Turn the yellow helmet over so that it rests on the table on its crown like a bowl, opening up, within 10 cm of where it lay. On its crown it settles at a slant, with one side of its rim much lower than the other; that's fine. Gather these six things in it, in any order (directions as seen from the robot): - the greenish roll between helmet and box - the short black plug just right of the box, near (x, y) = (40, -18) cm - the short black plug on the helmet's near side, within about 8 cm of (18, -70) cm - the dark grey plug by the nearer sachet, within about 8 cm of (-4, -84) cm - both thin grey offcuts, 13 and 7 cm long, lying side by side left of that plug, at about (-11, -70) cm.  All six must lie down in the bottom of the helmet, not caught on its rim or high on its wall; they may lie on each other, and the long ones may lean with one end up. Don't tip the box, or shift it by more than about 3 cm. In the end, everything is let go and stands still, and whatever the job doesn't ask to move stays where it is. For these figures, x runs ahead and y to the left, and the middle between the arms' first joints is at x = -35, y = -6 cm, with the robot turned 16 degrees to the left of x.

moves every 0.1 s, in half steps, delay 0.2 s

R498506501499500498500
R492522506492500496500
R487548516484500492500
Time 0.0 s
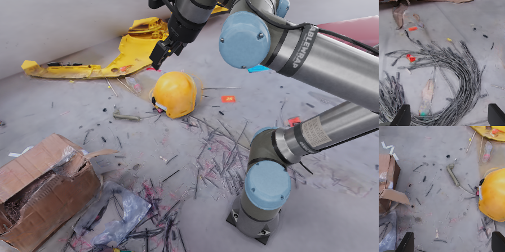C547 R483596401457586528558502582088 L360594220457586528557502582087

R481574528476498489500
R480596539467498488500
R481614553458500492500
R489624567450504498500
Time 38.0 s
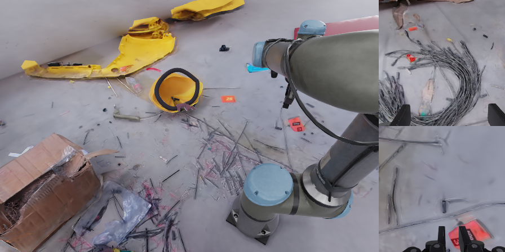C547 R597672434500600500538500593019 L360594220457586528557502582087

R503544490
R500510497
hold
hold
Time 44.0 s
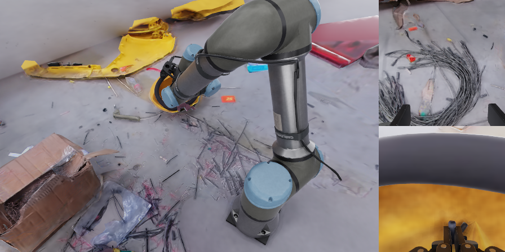C547 R478692475465590528535485592008 L360594220457586528557502582087

hold
hold
hold
hold
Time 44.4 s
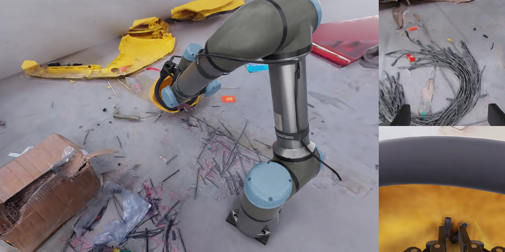C547 R478691475465589528536485592018 L360594220457586528557502582087

hold
R514466492
R535406473
R544382465
R530422476
R511478494
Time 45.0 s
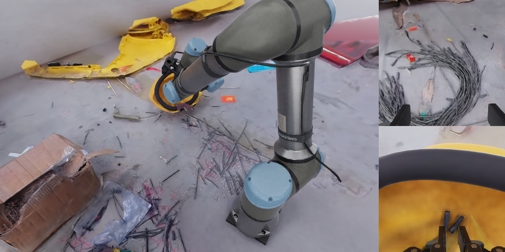C547 R482682472465590528535485592018 L360594220457586528557502582087

hold
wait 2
R532502495498502497500
R615506475493510488500
R727514435487518477500
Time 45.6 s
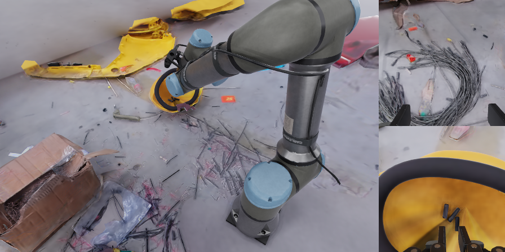C547 R485676470465590528536485592018 L360594220457586528557502582087

R813522383478526469500
R717516407484518480500
R719524370480518478500
R728536325474520477500
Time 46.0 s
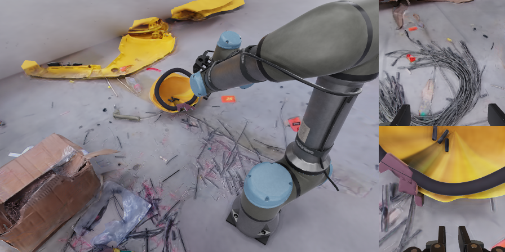C547 R524678457481596522544489589018 L360594220457586528557502582087

R701530344477518480500
R652530347479516486500
R621532351479512489500
R621532346479514489500
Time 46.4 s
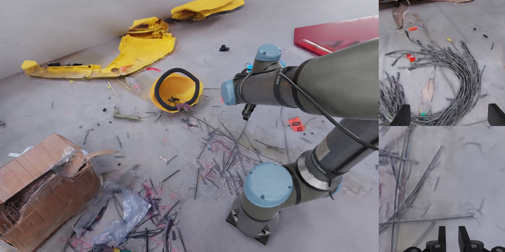C547 R560684431495599509553495585018 L360594220457586528557502582087

R549514430491506495500
R512504483
hold
hold
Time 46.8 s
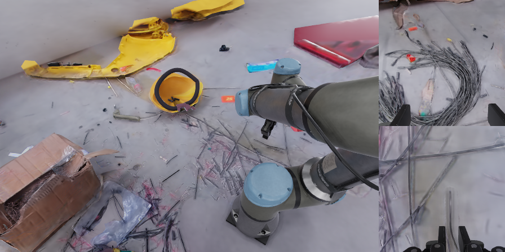C547 R576688410500600500558500582018 L360594220457586528557502582087

hold
R500516503
R499550506
R500580503
R500574497500498500500
